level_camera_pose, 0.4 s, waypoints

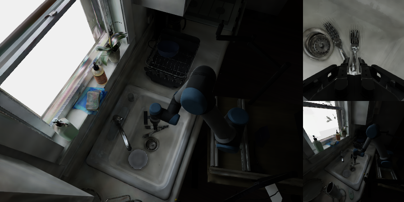R 0 1372 498, 0 100 -1, -3 1 100, 22. Camera 1249, -2 89 45, 100 2 0
R500843375500600499497501600022

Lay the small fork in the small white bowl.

R500843375500600500497500600022
